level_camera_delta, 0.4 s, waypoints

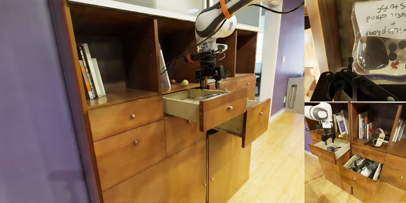R 276 125 729, 5 99 -11, -54 12 83, 85. Camera 474, -2 22 98, 100 8 0

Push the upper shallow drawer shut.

R526476454510460509501
